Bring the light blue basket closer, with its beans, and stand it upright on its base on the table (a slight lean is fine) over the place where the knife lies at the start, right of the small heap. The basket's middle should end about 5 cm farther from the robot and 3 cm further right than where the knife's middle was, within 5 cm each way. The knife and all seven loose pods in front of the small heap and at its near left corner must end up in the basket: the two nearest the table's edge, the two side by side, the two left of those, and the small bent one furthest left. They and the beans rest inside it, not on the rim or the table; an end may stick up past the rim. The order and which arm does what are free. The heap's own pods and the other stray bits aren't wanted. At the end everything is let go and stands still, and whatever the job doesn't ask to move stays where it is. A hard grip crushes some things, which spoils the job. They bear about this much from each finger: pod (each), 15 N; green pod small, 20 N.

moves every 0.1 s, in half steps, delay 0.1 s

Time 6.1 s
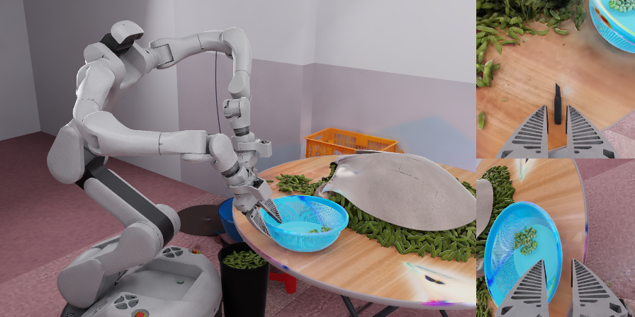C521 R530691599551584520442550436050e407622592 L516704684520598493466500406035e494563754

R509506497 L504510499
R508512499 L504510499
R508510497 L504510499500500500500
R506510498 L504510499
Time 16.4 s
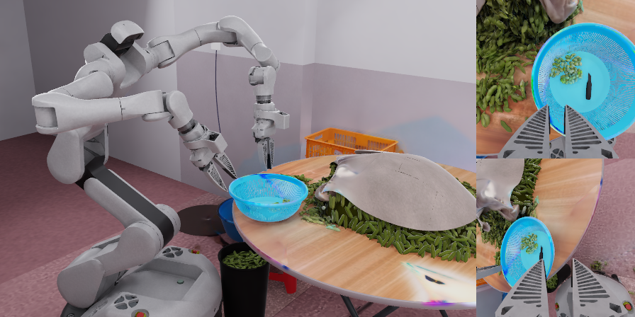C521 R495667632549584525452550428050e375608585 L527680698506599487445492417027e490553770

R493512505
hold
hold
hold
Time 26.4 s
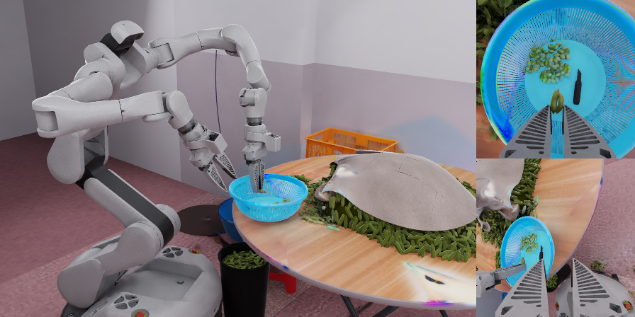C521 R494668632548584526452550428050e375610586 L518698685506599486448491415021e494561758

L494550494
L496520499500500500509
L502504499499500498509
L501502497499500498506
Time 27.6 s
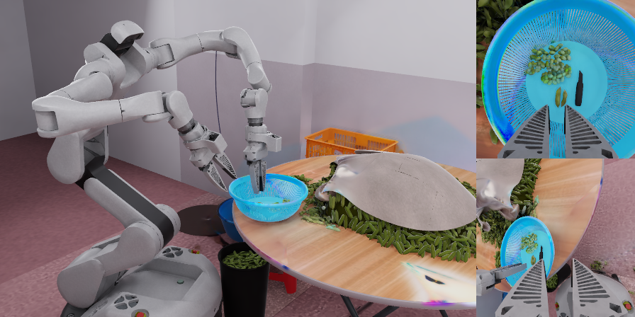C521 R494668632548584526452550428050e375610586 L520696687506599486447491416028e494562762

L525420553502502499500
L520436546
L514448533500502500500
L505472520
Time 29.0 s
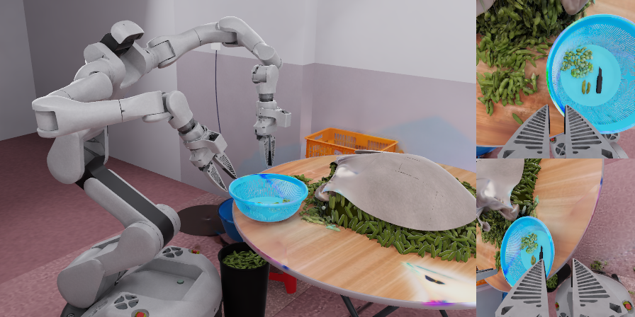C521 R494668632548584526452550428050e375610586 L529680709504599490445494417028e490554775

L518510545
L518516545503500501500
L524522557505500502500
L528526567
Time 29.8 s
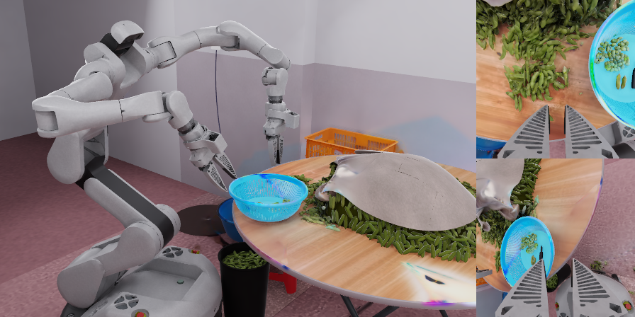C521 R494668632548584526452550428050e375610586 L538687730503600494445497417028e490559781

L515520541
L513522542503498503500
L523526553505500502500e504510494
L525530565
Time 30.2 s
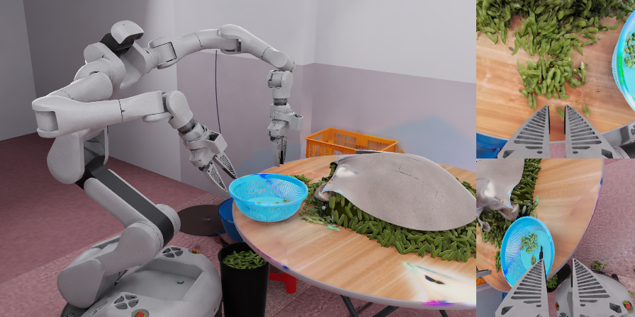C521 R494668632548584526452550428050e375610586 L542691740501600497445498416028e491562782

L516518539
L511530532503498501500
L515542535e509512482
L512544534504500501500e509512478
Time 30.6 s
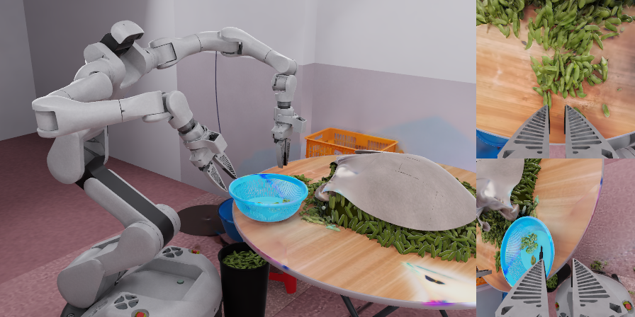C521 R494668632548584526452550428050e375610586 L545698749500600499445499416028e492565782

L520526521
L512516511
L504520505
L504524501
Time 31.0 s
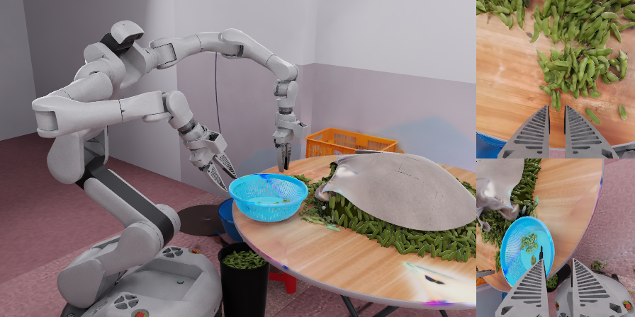C521 R494668632548584526452550428050e375610586 L547703753500600500445500416028e493567779

L503524501e505506479
L503520501e505502479
L509506490
L506506492
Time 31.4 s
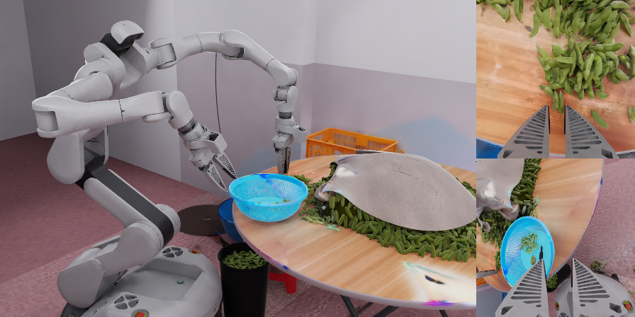C521 R494668632548584526452550428050e375610586 L547707754500600501445501416028e494568777

L501512497
L499514498
L500514500
L502508499
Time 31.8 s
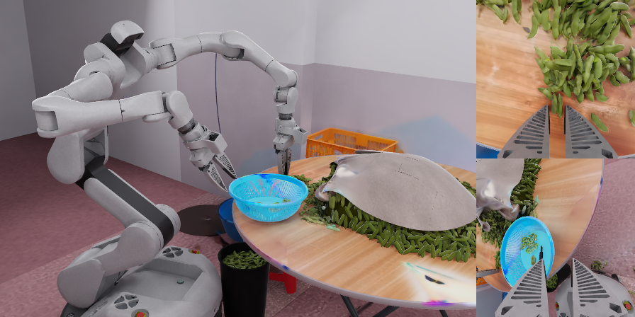C521 R494668632548584526452550428050e375610586 L548709753501600500445501416028e494569777

L502504499e502500489
hold
L504498494
L503498497
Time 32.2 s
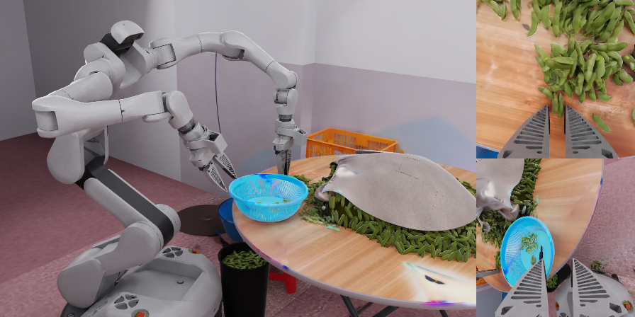C521 R494668632548584526452550428050e375610586 L547710754500600501445501416028e494569776

hold
hold
L501502497500500500488
L500502500500500500488
L500502500500500500495
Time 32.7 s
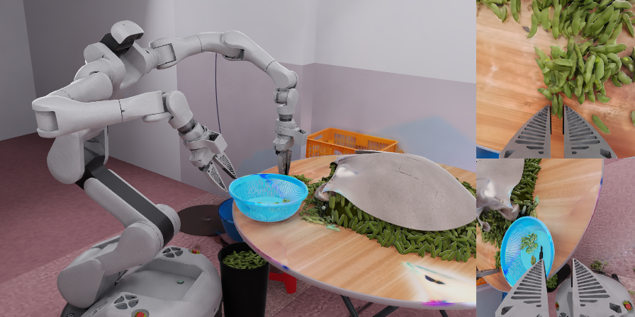C521 R494668632548584526452550428050e375610586 L548710753501600501445501416020e494569776

hold
L491482505498504501500
L482460510497510499500
L474434486497516497500
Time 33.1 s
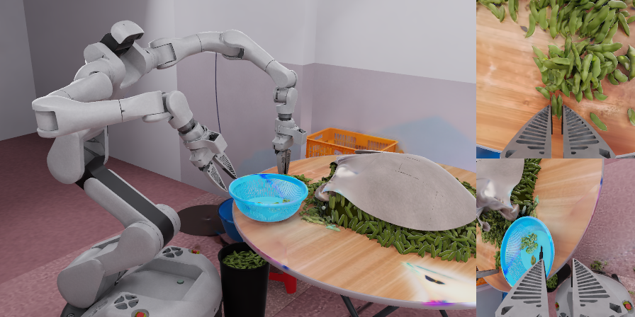C521 R494668632548584526452550428050e375610586 L546708753500600499443500418018e493567777

L468420456494520496500
L461420433494524496500
L457426420494524496500e477446506
L455430416494522496500
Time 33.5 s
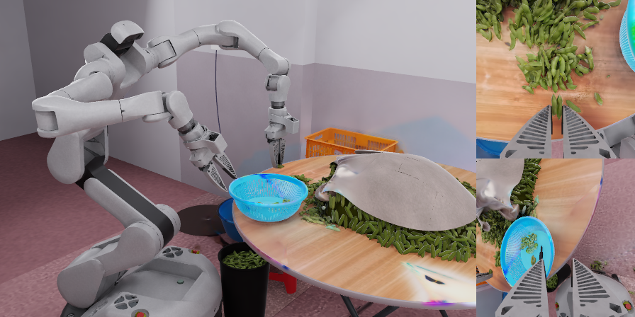C521 R494668632548584526452550428050e375610586 L538694744502600495432498427018e489557784

L457430415494522494500
L466440427496520495500
L471452442496516495500
L486474471499510496500
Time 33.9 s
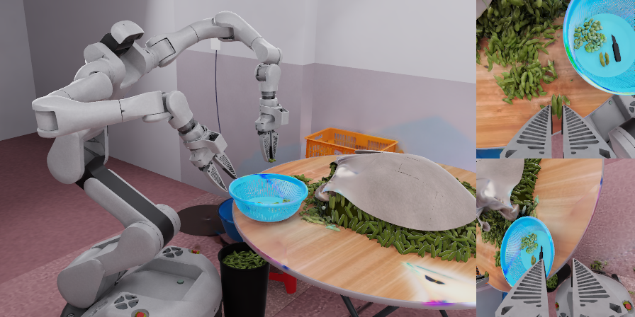C521 R494668632548584526452550428050e375610586 L530682728503600491423497437018e485549783

L497490491
L502496499
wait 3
L501498472
L500498445
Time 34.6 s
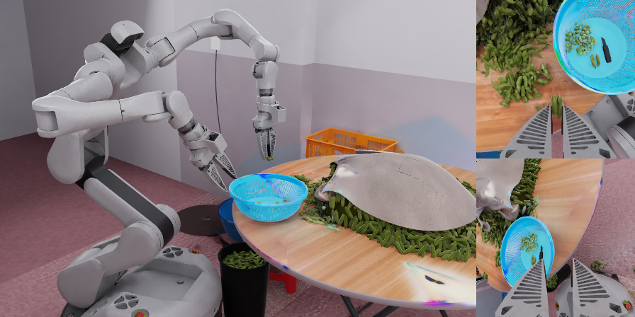C521 R494668632548584526452550428050e375610586 L528679725504599490421497439018e485547782

L498502429498500501500
L496504429
L496504436497500499500
L498504433
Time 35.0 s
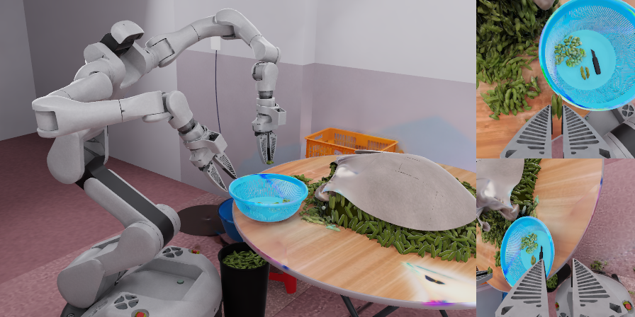C521 R494668632548584526452550428050e375610586 L528679711504599489421497439018e487546771

L496506429
L498508433
L496528442497500499500
L497544444
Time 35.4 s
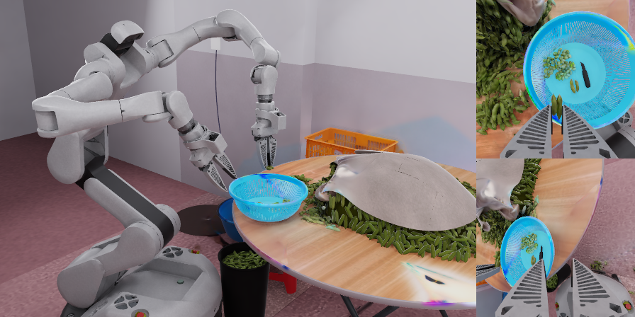C521 R494668632548584526452550428050e375610586 L527680698505599488420497439018e488548761

L494546453
L496556470498500501500
L497570484e522550496
L499570490497500499500e522552501
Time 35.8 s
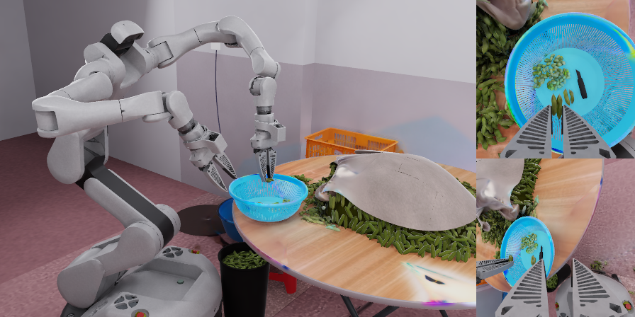C521 R494668632548584526452550428050e375610586 L526689689505599486420496440018e490553755

L498568494
L497562492
L499538496502498499511
L500516500500498500511
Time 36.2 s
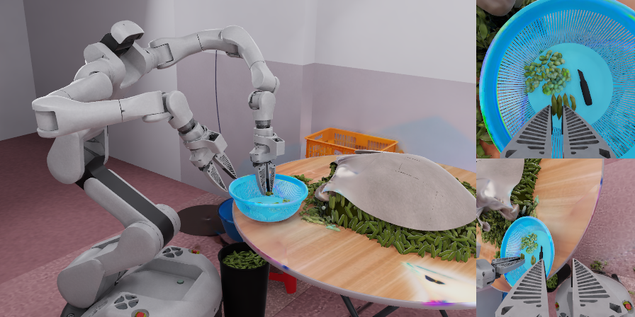C521 R494668632548584526452550428050e375610586 L526701687506599485420496440020e493561753

L506474511502510499507
L510444522504522499500
L522416537503532497500
L526406550502536495500e485452554
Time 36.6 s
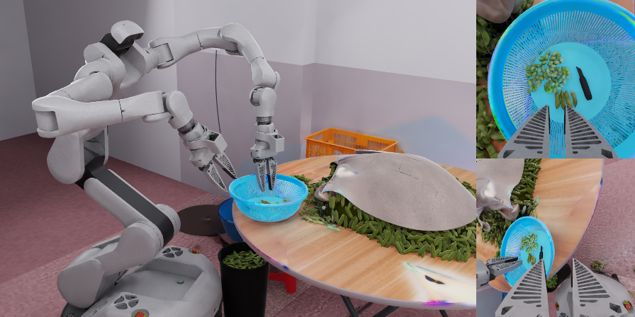C521 R494668632548584526452550428050e375610586 L527695690505599486414497449027e492558755

L524416549502530495500e484458552
L517436543503524497500
L511464524502512499500
L503486508
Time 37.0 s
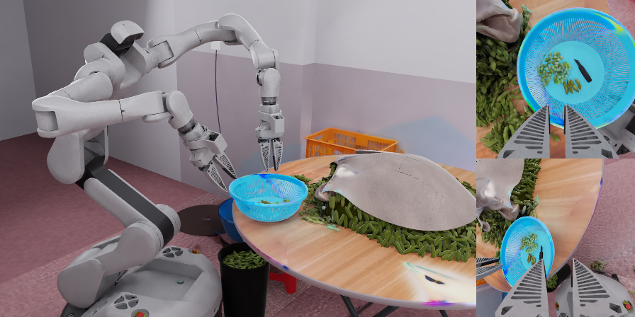C521 R494668632548584526452550428050e375610586 L531681698505599487405501467027e489550762

L501498504
L503498503
L503500503
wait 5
L512502528502502499519
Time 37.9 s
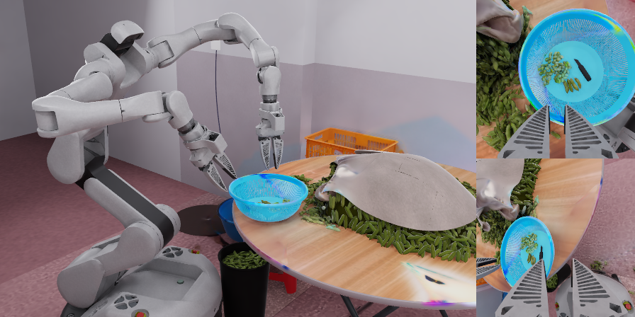C521 R494668632548584526452550428050e375610586 L532680698505599487405501468027e489549764

L526502555504502501519
L519502546503500501510
L520504544503500501500
L526510556503502501500
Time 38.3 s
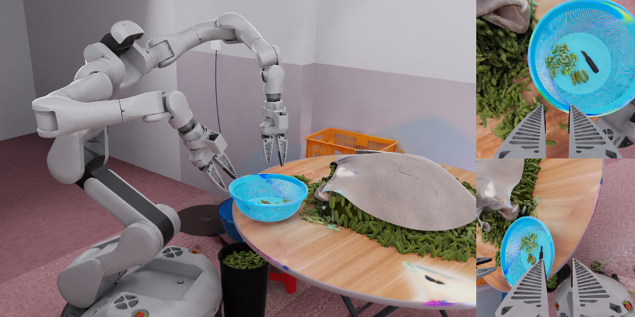C521 R494668632548584526452550428050e375610586 L536680707505599489405501469045e489550767

L530512561503502501500
L522508537
L521510535503500501500
L527518552
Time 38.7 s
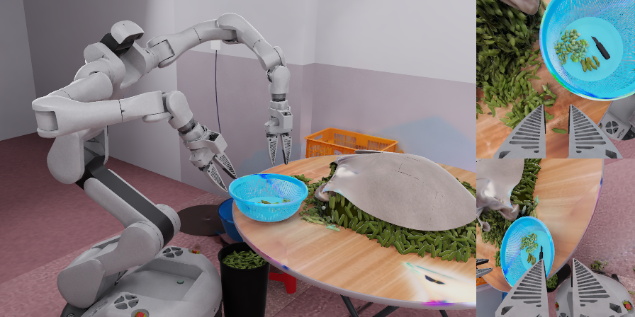C521 R494668632548584526452550428050e375610586 L540682718504600492405501470045e489551770

L530524560503502501500
L519514536
L521516535503502501500
L526524550
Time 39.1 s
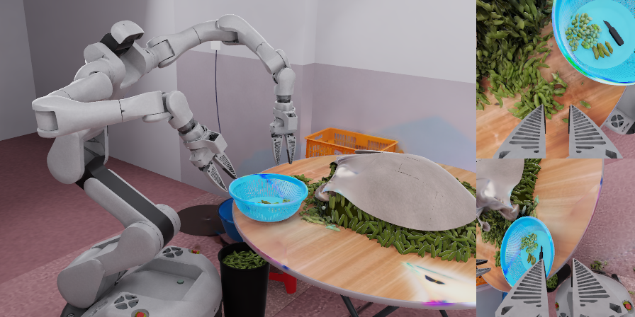C521 R494668632548584526452550428050e375610586 L546686728503600494404501471045e490552772

L527530558503502501500
L517520536
L517520536503502501500
L524526551503502503500
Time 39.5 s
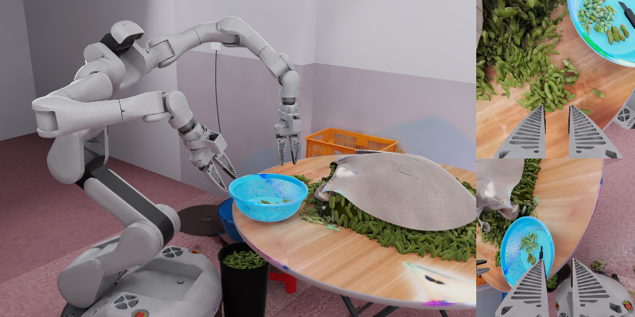C521 R494668632548584526452550428050e375610586 L551690738502600496404501472045e491555773

L528530560503502503500
L517520536e508522510
L513532530503502501500e510530509
L513546536
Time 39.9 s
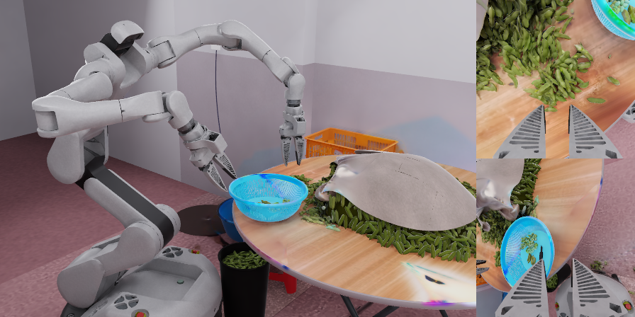C521 R494668632548584526452550428050e375610586 L556694747501600498403501474045e492559774

L510548535
L507538527503500501500
L502524518
L499524504
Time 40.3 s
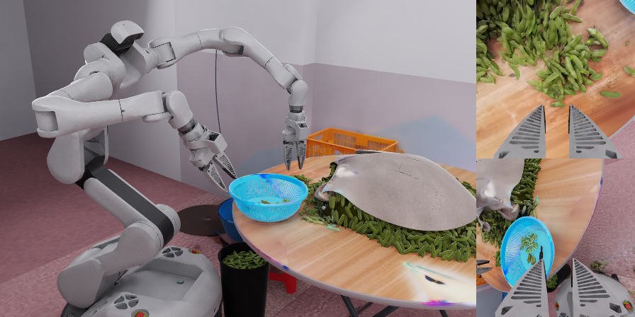C521 R494668632548584526452550428050e375610586 L558701754501600500404501473045e494565774

L499526498
L499526498
L501520496
L501518496
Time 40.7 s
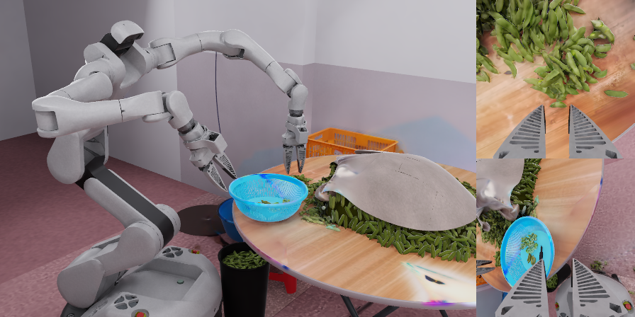C521 R494668632548584526452550428050e375610586 L558706755500600501404500473045e495568773

L501516496
L499514496
L500514494
L500514494
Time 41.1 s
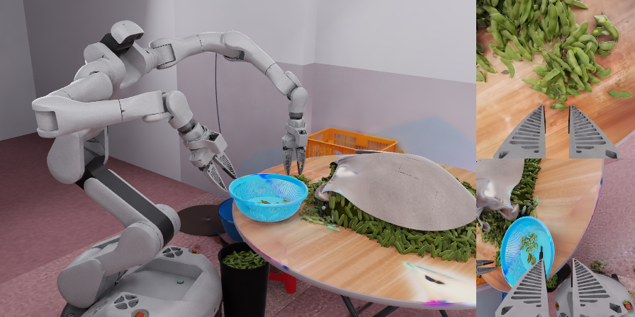C521 R494668632548584526452550428050e375610586 L558708755500600501404501474045e495570772

L500510494
L498504494
L499502492
L499502492
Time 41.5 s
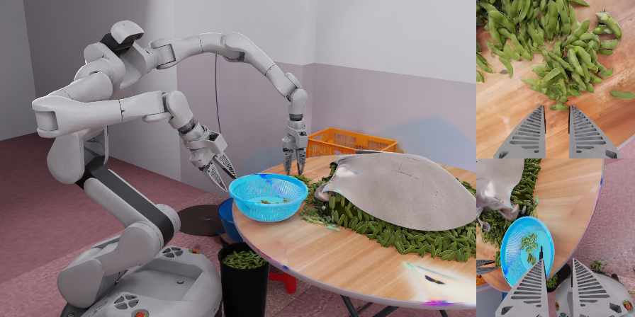C521 R494668632548584526452550428050e375610586 L558710755501600501404501474045e495570772

L500502494
L498502494
L498502494
L499502496
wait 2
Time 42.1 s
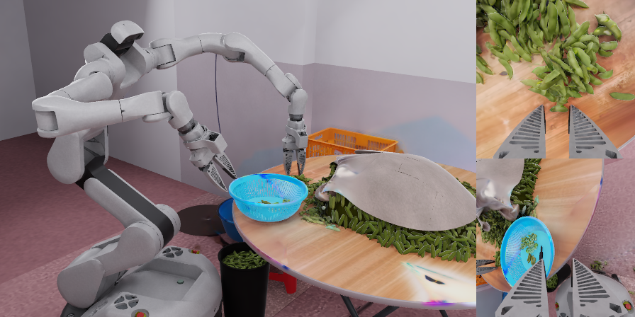C521 R494668632548584526452550428050e375610586 L558710754501600501404501474045e495571772

hold
L496502499
L493502498
L494502500500500500487
L496502499498500501487
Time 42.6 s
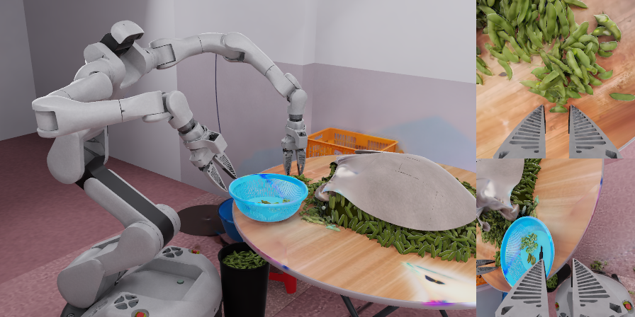C521 R494668632548584526452550428050e375610586 L558710754501600501403501474042e495570772

L498496501500500500493
L499496504
L495488517500496500500
L489478529498490501500
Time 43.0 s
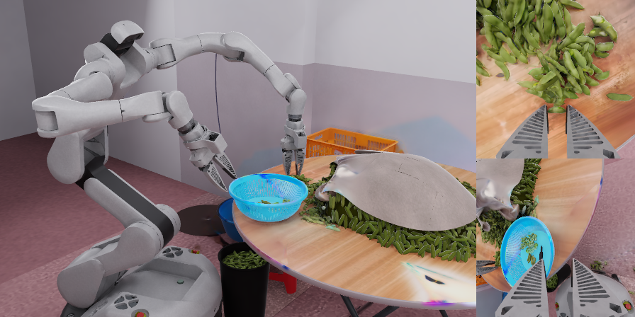C521 R494668632548584526452550428050e375610586 L557710754500600500403500474034e495569773

L476452523496482499500
L465430510495478498500
L458426477495476498500
L456432448493474498500
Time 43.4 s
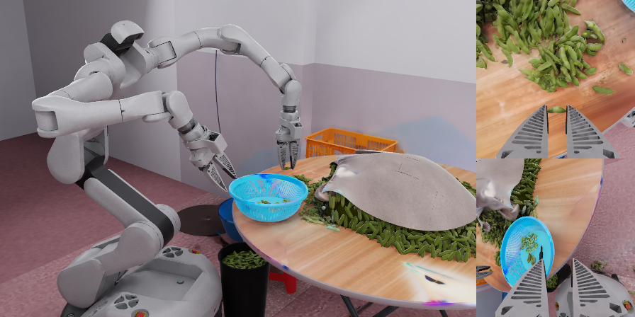C521 R494668632548584526452550428050e375610586 L551700755501600497407500462034e491562782

L453438438496476499500
L452442443496476499500
L452442443496478499500e486484520
L453444445497478499500
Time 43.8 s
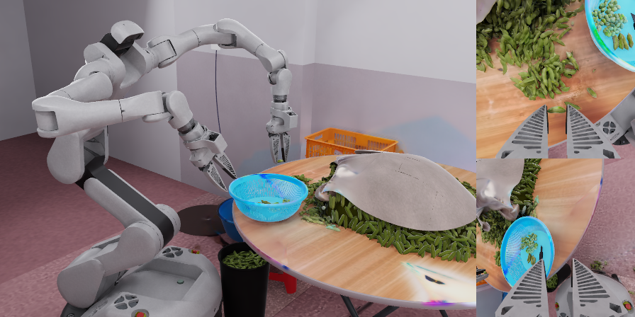C521 R494668632548584526452550428050e375610586 L541688741503600492416498446034e487556787

L461456456498480501500
L472464468498486501500
L488478483499494498500
L501492497e495484493
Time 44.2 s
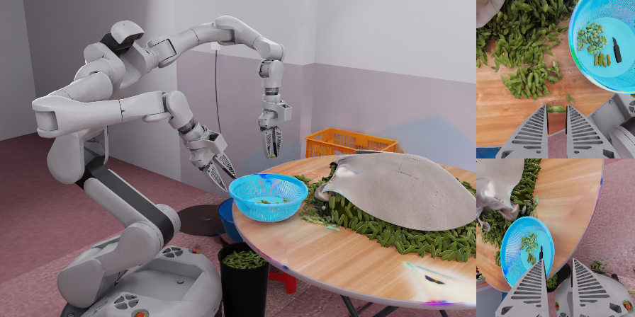C521 R494668632548584526452550428050e375610586 L533679731503599490423496436034e485553788

Le497488492
L503492497
L501496497
hold
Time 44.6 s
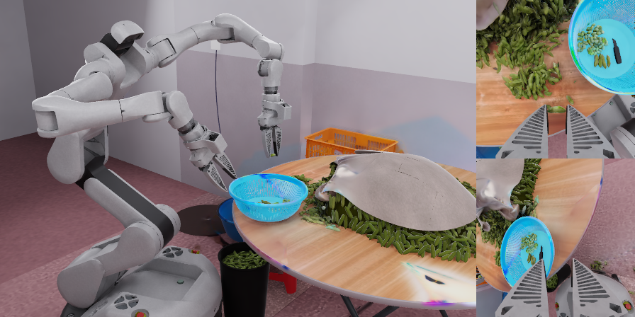C521 R494668632548584526452550428050e375610586 L534679731504599490423497436034e485551787

hold
L488500472
L478498444498496501500
L484498455
L487500456
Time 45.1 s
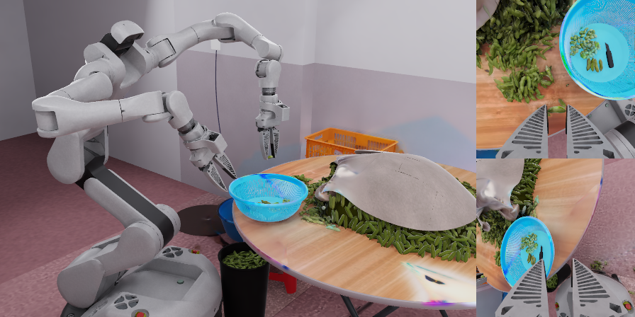C521 R494668632548584526452550428050e375610586 L531679725504599489424496435034e486550784

L479500442499498498500
L476500432
L487500456e502486463
L487502456500498500500
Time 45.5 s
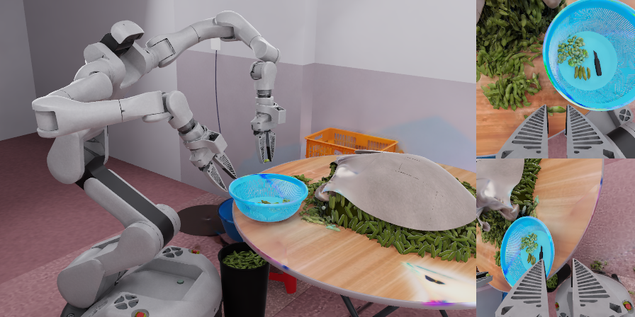C521 R494668632548584526452550428050e375610586 L526679713504599489425496434034e487548777

L479502442497496499500
L480504433
L485506457500498500500
L485520459
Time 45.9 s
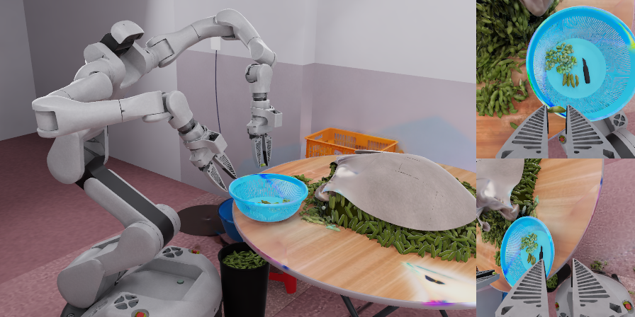C521 R494668632548584526452550428050e375610586 L522679702505599487426495433034e487547769

L485532450499496498500
L479540442497496499500e515528465
L484528461e512524481
L485542476501496502500
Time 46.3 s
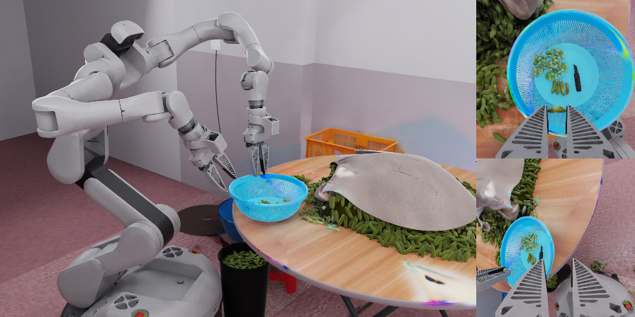C521 R494668632548584526452550428050e375610586 L519684692506599486428495431034e489550763

L487556470498494501500
L485566465
L490546478
L494546483
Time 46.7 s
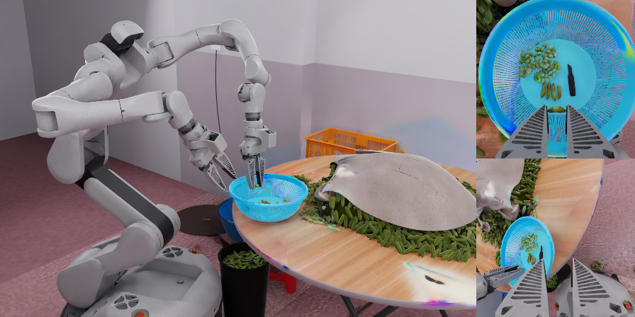C521 R494668632548584526452550428050e375610586 L516694686505599485430493429034e492556758

L498558477
L497542486499498498508e511536488
L498516494500500500508e507518502
L505474513500494500505
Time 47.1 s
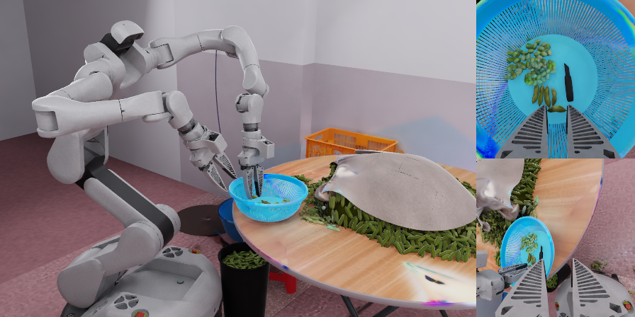C521 R494668632548584526452550428050e375610586 L515702683505599485430493429038e493561755

L509442526503486501500
L514414540501480502500
L519404553501478502500
L518416551501482502500e480460564
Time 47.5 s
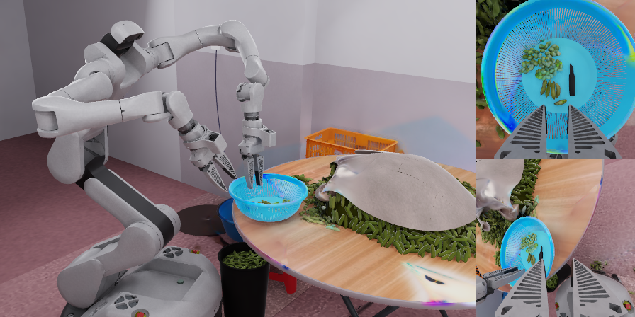C521 R494668632548584526452550428050e375610586 L515690688505599486438492422040e492555761

L517432543500486500500e483470553
L509464525500492500500
L505486509
L499498504
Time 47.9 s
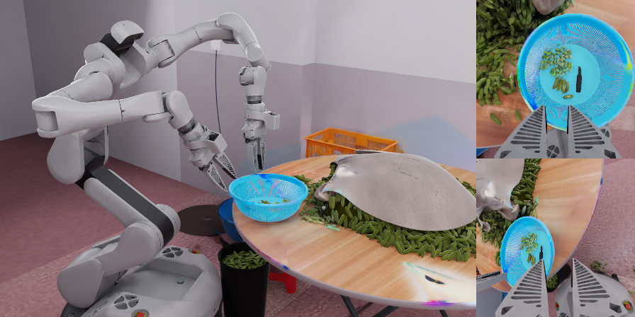C521 R494668632548584526452550428050e375610586 L518679695506599487444492417040e489550770

L498500505
L499500504
L501500504
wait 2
L507502532503492501489
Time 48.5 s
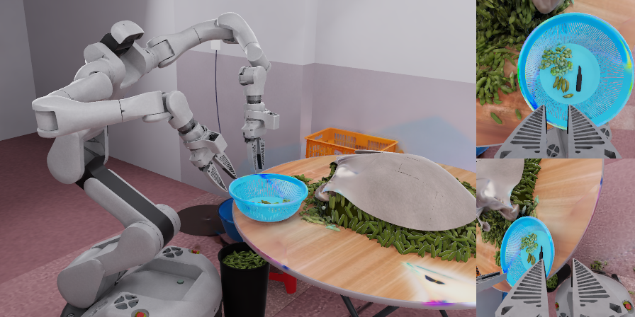C521 R494668632548584526452550428050e375610586 L518679695505599487444492417040e489550770

L512502559505484502489
L509498543503488503495
L512504540503488503500
L514516559505484502500
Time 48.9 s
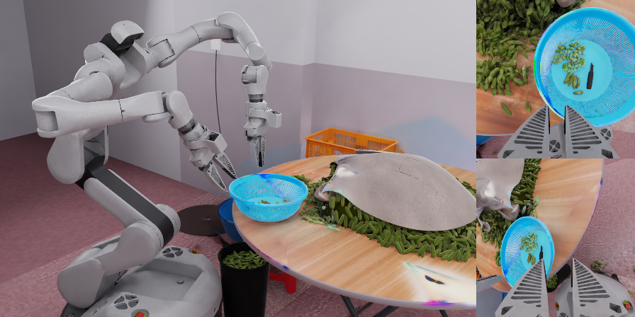C521 R494668632548584526452550428050e375610586 L519680704504599491451494413028e488549774

L516520569505480502500e493496522
L510512539503486501500e493488505
L510520522503488501500
L508542529503484503500
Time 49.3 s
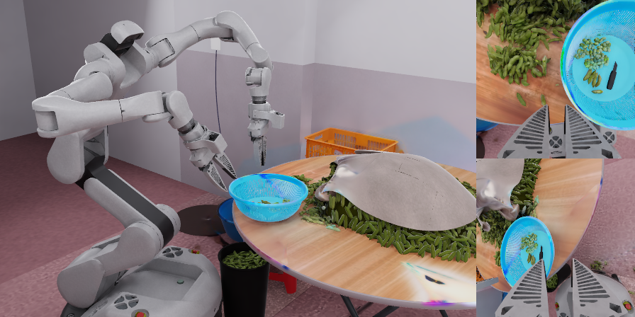C521 R494668632548584526452550428050e375610586 L522684716503600495462497408028e487550777

L510558541506478504500
L505538526503486503500
L503542516503492503500
L505554515503492501500
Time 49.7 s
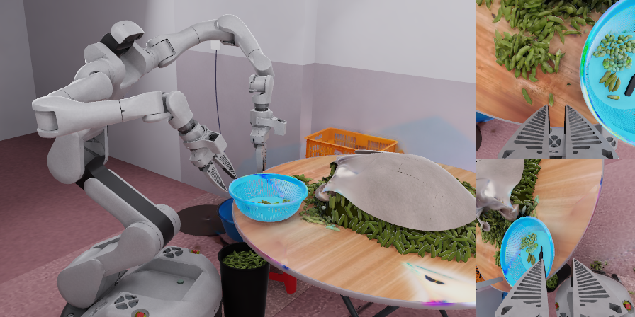C521 R494668632548584526452550428050e375610586 L523692722501600498472499404028e489553777

L503558514503492501500
L502548512503494501500
L503532508
L503526503
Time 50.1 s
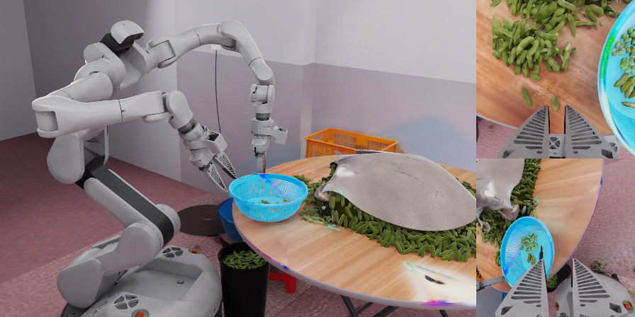C521 R494668632548584526452550428050e375610586 L523701724500600500477500403028e491558775

L504526501
L504526501
L504520501
L504516499
